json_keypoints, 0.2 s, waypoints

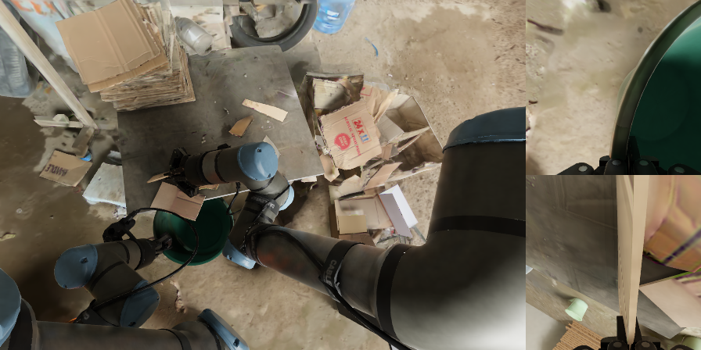R 499 268 507, 24 71 -67, -88 -14 -46, 4. L 332 332 336, 13 -29 -95, 49 -82 31, 3. Camera 258 120 1139, 30 -15 -94, -19 -98 9
{"right": {"points": [471.2, 183.5, 586.7, 509.9, 269.9, 512.0, 488.9, 266.5, 501.1]}, "left": {"points": [317.0, 366.2, 449.9, 338.1, 322.3, 339.5, 326.8, 341.3, 332.3]}}

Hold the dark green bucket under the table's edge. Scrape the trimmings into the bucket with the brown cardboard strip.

{"right": {"points": [453.3, 180.1, 586.2, 489.8, 266.1, 510.1, 471.9, 263.2, 501.0]}, "left": {"points": [316.9, 366.2, 449.7, 337.2, 323.6, 339.0, 327.4, 339.9, 332.7]}}
